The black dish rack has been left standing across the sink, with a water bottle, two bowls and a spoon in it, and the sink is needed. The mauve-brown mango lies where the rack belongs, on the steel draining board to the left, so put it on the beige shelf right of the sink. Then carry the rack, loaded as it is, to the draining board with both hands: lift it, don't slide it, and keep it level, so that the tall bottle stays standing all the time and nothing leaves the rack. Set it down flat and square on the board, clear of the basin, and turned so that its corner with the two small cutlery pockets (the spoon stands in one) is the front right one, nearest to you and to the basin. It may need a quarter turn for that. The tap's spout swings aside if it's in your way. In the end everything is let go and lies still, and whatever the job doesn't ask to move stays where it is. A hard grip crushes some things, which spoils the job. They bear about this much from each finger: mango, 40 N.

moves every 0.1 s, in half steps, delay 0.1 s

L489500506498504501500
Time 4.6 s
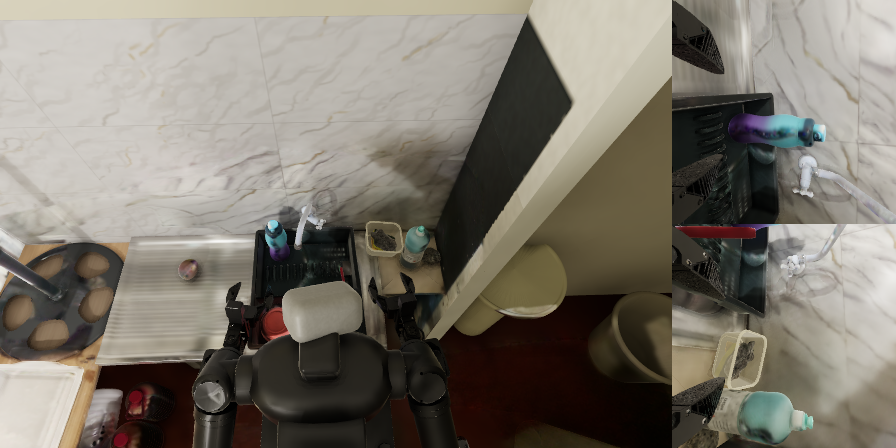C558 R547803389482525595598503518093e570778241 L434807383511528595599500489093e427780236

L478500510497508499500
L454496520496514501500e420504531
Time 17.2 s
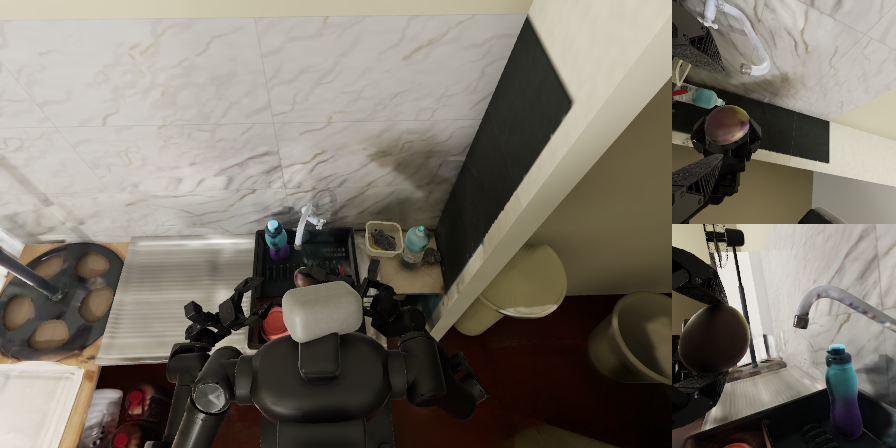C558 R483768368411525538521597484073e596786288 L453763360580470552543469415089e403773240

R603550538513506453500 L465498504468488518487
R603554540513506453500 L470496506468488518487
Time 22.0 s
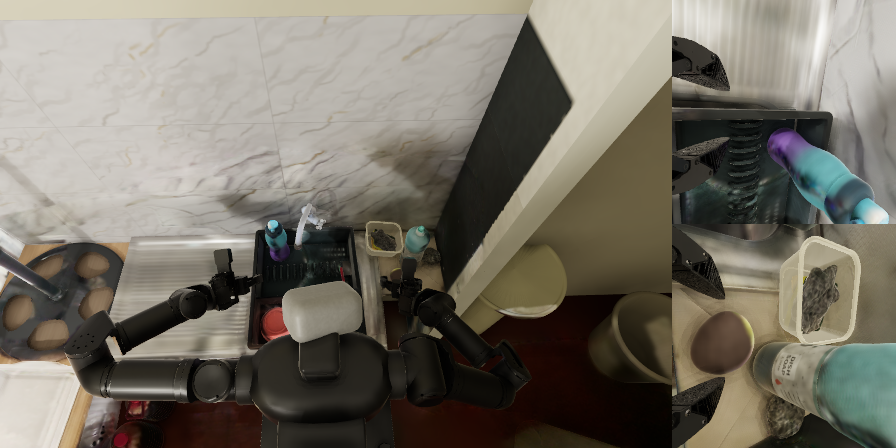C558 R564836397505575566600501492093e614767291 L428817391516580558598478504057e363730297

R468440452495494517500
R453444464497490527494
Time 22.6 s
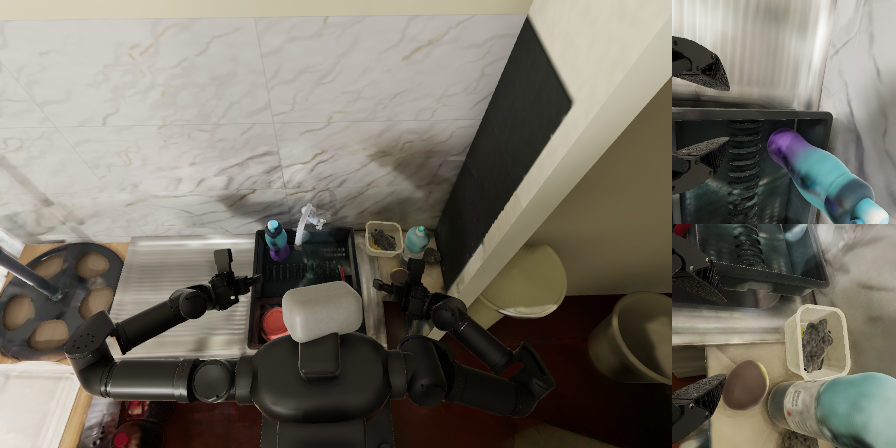C558 R547820388470574560593536502081e620756285 L428817391516580558598478504057e363730297

R459486493495494544487e488516472
R464492496495498546487
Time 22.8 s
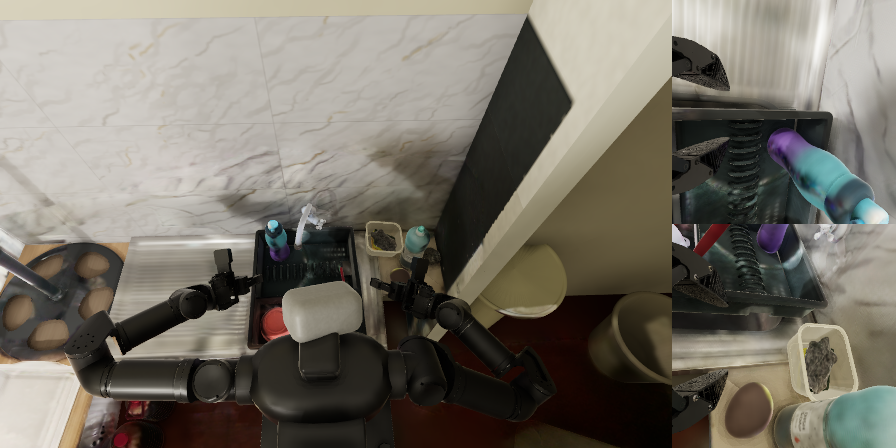C558 R541818387456569558586551504074e619758282 L428817391516580558598478504057e363730297

R467496497495498544487
R469502496495498544487
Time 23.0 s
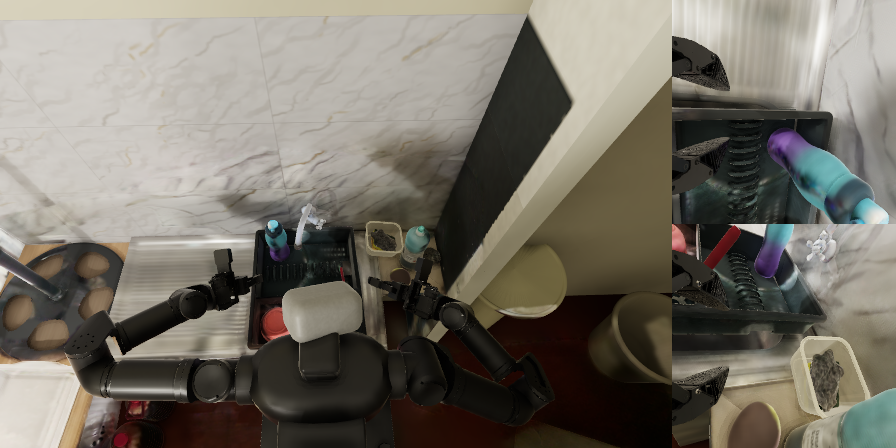C558 R537817387444561556576565504065e618760280 L428817391516580558598478504057e363730297

R471502497497498546491
R478506497498498541495
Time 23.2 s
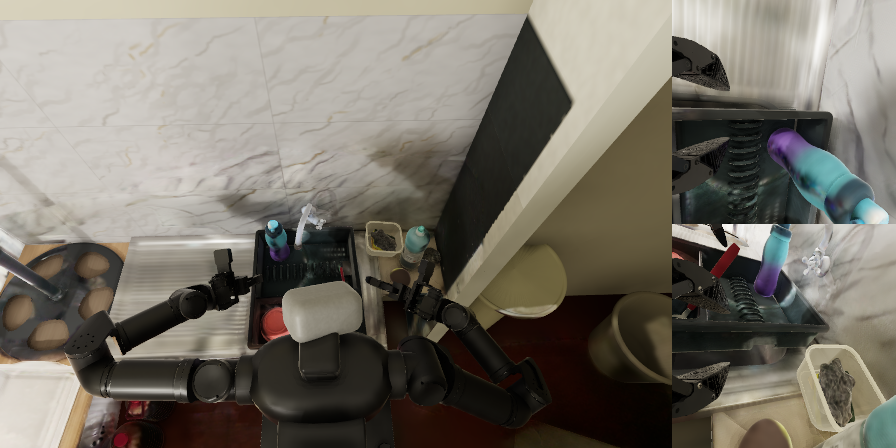C558 R533817386432549554561579505058e616763279 L428817391516580558598478504057e363730297

R482508498496500536500
R487506500496500525500
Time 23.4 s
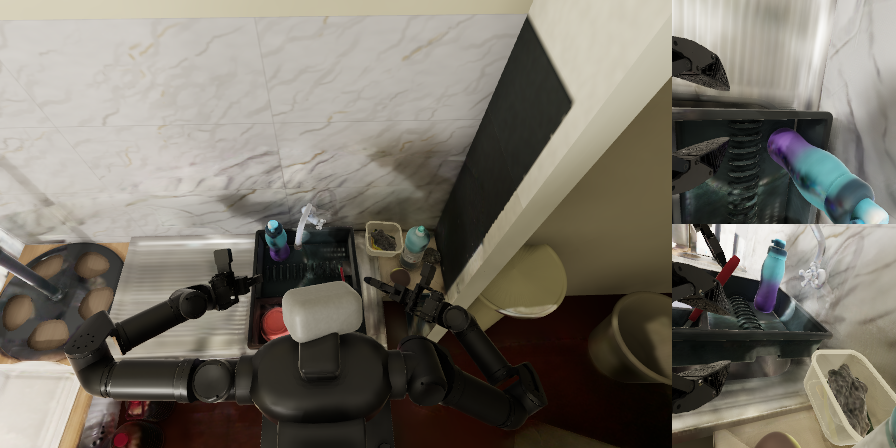C558 R531817386427542554553585505057e615764279 L428817391516580558598478504057e363730297

R492506501499500515500
R497502503501500508500
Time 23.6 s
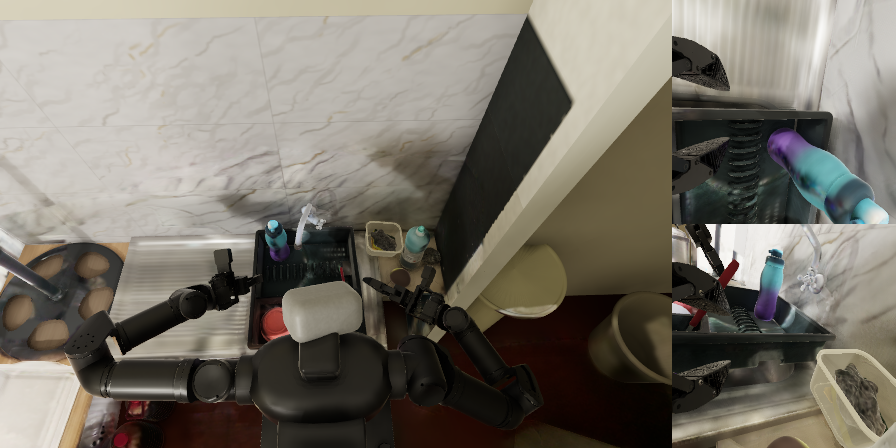C558 R530817386425538553547588504057e614766279 L428817391516580558598478504057e363730297

R501504502
hold
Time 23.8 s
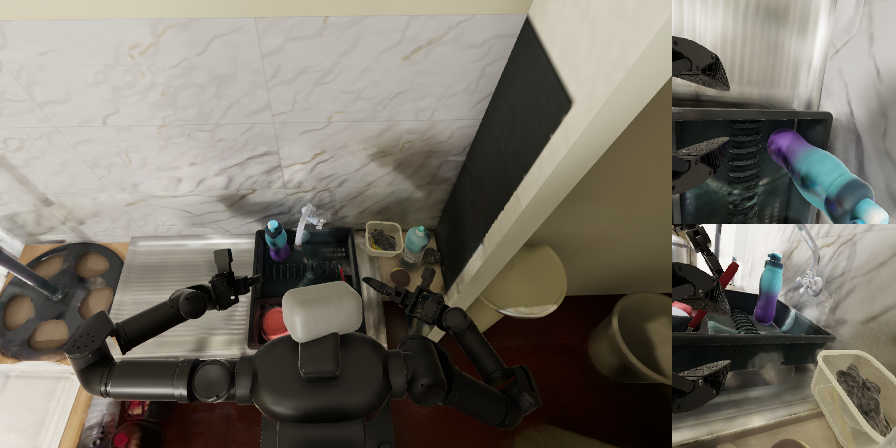C558 R530818386424537553546588504057e613766279 L428817391516580558598478504057e363730297

hold
hold
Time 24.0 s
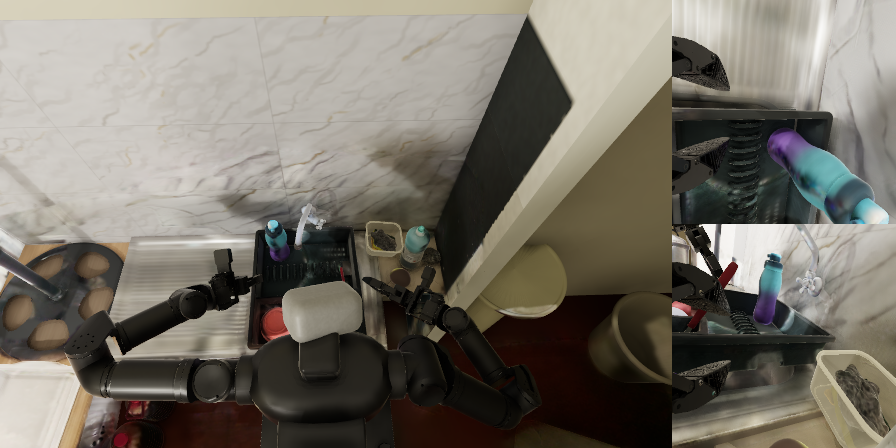C558 R530818386424537553546588504057e613767279 L428817391516580558598478504057e363730298

hold
R492506507 L502510506
R481510513 L503520514
R468516522 L507536525
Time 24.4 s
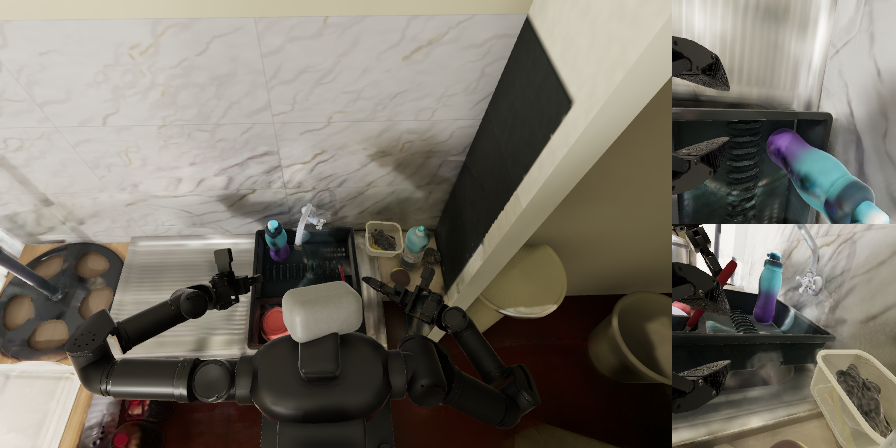C558 R528819387424537553546588504057e612768280 L428819392515580558597478504057e363730300

R458520532 L508546533
R462516530 L507542527
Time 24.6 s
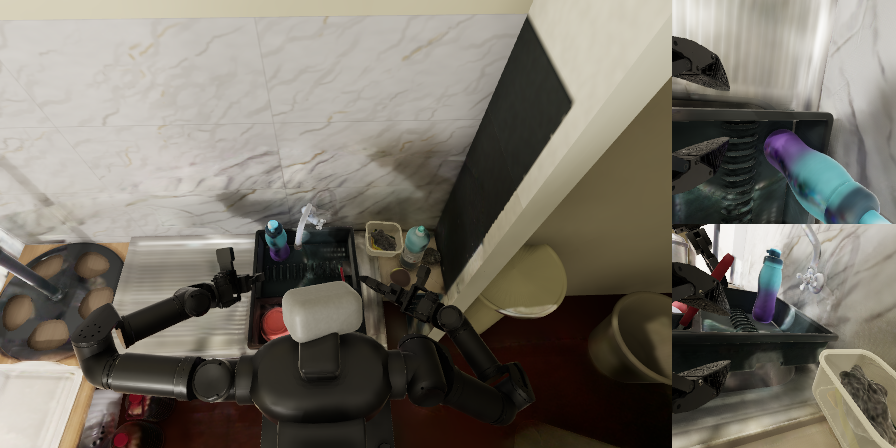C558 R523822390424537553546588504057e609773284 L429824396515580558597478504057e364730307

R469512526 L505536520
R481508517 L505522513
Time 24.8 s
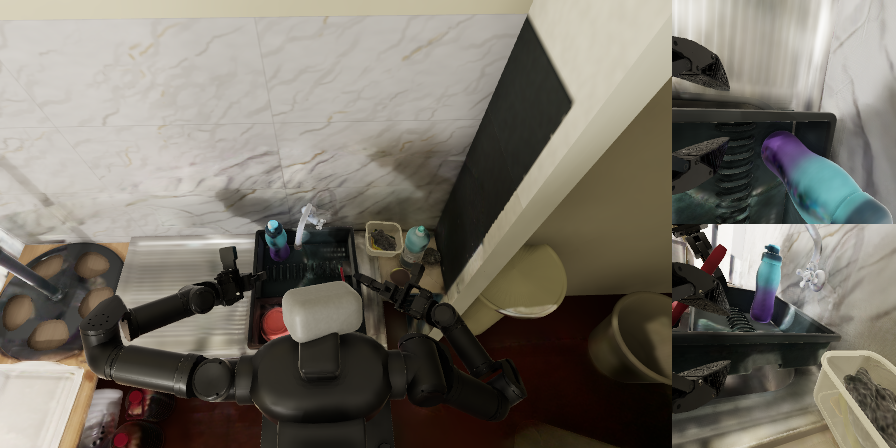C558 R521823393424537553546589504057e608775286 L429827398515580558597478504057e365730310

R488506508 L503514508
R497504503499500498460 L501506504500500500460
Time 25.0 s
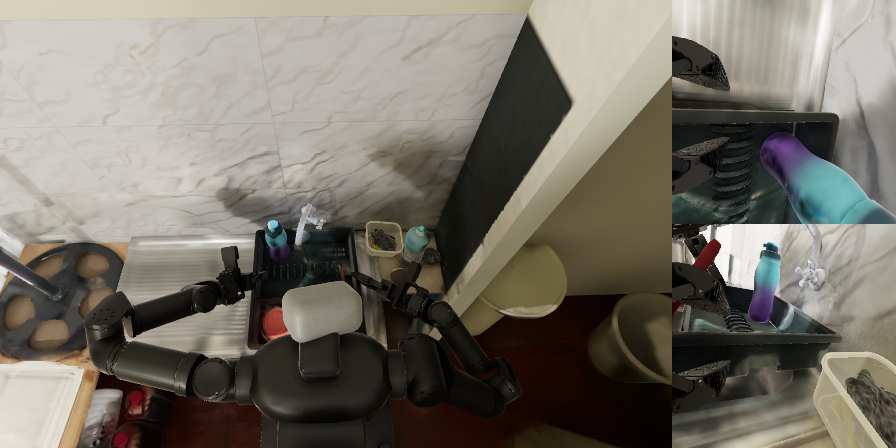C558 R520823393424537553546589504057e607776286 L430828399515580558598478504057e366730311

R499502503499500498460 L500502500500500500460
R501500502500500500460 L502500499500500500460
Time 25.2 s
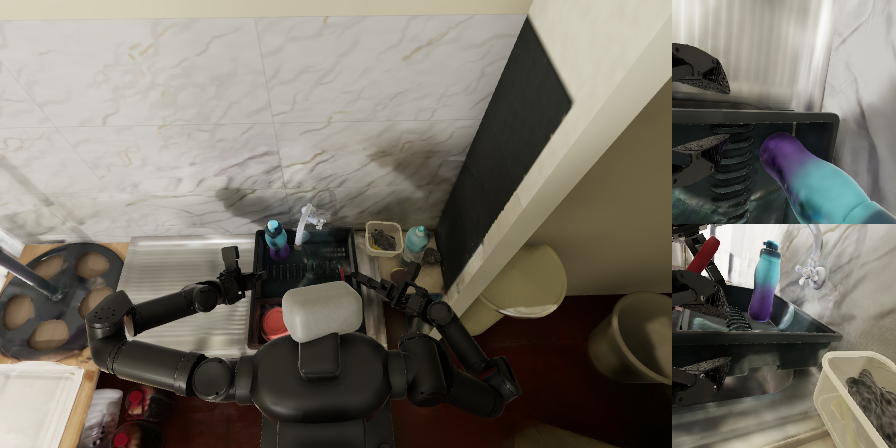C558 R520824394425538554548588504029e607776287 L430828399515580558598478504025e366731312

R496496499501500502471 L502500499500500500469
R497496499501500502473 L500500500500500500481
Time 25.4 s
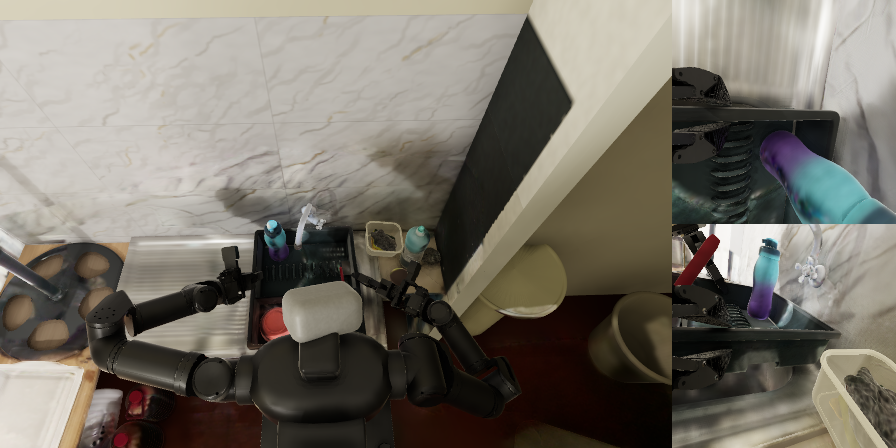C558 R520824394425538554548588504028e607776287 L429828399515580558598479505014e366731312

R497496499501500502473 L502500499499500498487
R497496499501500502473 L502500499499500498487
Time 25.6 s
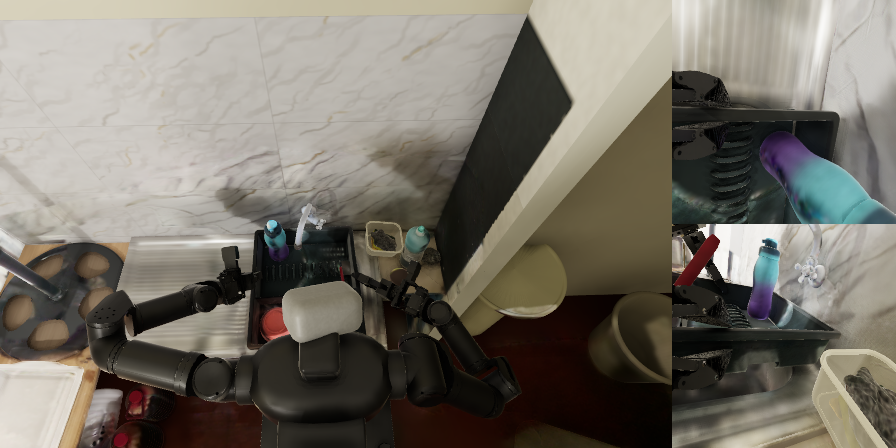C558 R520824394425538554547588504028e607776287 L429828399515580558598478505014e366731312

R497496499 L502500499500500500487
R497490499 L502494499
